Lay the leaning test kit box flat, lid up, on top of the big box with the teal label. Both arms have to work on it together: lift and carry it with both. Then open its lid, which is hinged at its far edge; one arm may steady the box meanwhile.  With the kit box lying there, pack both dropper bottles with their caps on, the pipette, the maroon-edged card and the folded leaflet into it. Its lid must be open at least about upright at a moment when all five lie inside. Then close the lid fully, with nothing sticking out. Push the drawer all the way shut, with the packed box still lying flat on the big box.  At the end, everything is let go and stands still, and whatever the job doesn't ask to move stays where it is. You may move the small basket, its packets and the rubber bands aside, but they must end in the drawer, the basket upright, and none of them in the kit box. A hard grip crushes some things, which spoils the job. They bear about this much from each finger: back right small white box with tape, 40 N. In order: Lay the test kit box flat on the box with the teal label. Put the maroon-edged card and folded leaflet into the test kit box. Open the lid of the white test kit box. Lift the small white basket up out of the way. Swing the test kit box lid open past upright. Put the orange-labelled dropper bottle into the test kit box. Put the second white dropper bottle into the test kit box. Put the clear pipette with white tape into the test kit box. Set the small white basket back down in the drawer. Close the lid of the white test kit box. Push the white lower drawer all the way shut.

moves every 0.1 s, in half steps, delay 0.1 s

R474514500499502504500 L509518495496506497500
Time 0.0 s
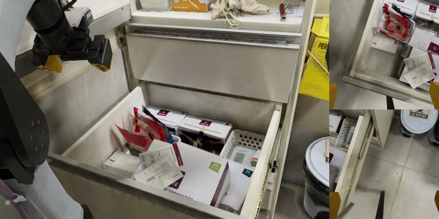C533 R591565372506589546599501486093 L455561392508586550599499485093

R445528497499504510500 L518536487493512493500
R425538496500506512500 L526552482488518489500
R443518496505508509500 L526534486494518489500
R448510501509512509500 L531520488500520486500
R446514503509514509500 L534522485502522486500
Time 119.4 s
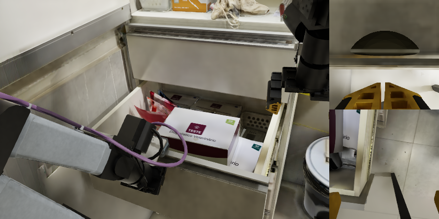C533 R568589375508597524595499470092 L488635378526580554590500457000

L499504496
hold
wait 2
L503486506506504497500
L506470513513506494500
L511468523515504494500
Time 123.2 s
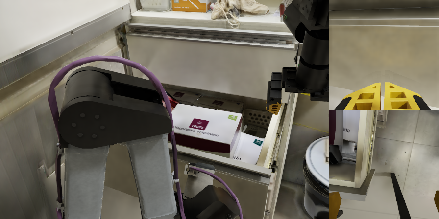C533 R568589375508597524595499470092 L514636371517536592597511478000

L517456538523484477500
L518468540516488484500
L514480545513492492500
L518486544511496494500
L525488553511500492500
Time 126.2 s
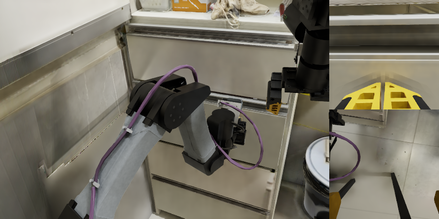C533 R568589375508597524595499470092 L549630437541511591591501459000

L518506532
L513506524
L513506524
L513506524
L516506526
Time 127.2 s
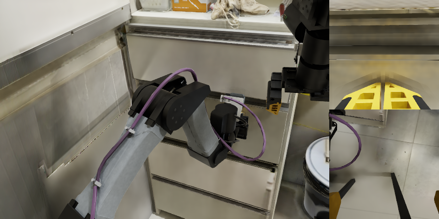C533 R568589375508597524595499470092 L551630442541511591591501459000

L508506513
L508506513
L508506513
L508506511
L508506511
L508506511
L508506511
L508506511
L508506511
L508506511
L508506511
L508506511
L508506511
L508506513
L510506517
L511506519
L511506519
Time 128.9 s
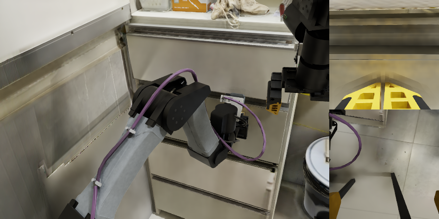C533 R568589375508597524595499470092 L552630443541511591591501459000

L511506519
L511506519
L497500492496504503500
L485494466492504503500
L480494458491504505500
L470478442488502504540
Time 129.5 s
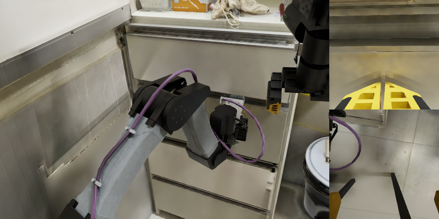C533 R568589375508597524595499470092 L550633440541514590591502458000

L476452443494500499540
L478442442496500497540
L490448459499500492540
L493462461497498492540
L489474463495498495526
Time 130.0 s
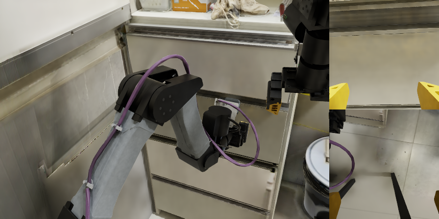C533 R568589375508597524595499470092 L545630432542521588590504456076

L487476461496498497510
L490468467497496494500
L490466473499496492500
L491468475499494492500
L489472475497494494500
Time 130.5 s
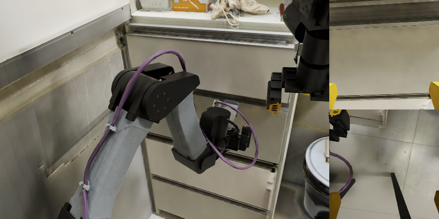C533 R568589375508597524595499470092 L543630427543525587589504455093

L489472475497494494500
L489470475499494494500
L490472483501494494500
L492476487501494494500
L493476491501492492500
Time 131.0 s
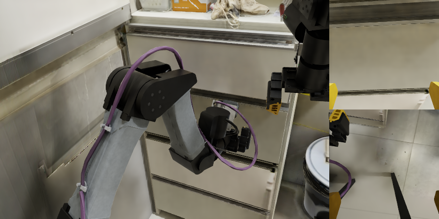C533 R568589375508597524595499470092 L542629424543527586589504454093

L493476491501492492500
L493476491501494494500
L493476491501494494500
L497478494501494494500
L498484498501496496500
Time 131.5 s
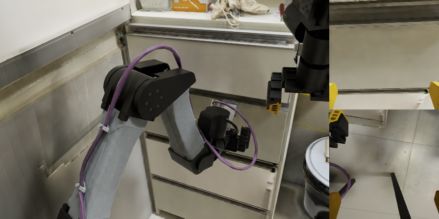C533 R568589375508597524595499470092 L541627423542526587590502456093

L498496498
L496502499
hold
hold
hold
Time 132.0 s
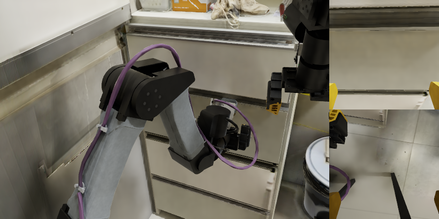C533 R568589375508597524595499470092 L541626423541526588590501457093

hold
hold
hold
hold
hold
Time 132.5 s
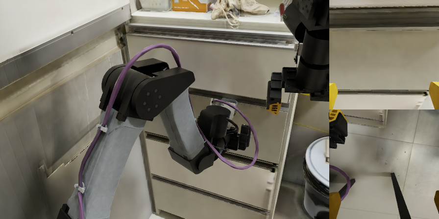C533 R568589375508597524595499470092 L541626423541526588590501457093

hold
hold
hold
hold
hold
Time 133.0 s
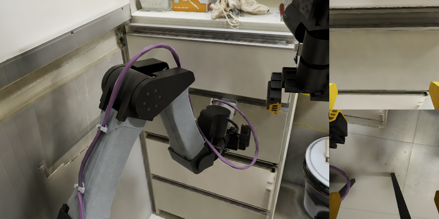C533 R568589375508597524595499470092 L541626423541526588590501457093

done
